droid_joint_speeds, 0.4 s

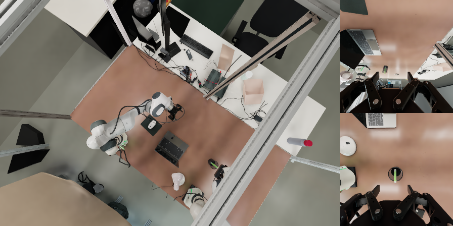R joints 1 -25 5 -151 2 126 -87, 384 -487 243, 0 0 -100, 100 2 0, 87. L joints -20 11 -5 -105 -45 126 -92, 569 142 354, 1 -65 -76, 100 2 0, 86. Camera 455 166 1528, 7 5 -100, 59 -81 0

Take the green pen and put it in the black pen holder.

done
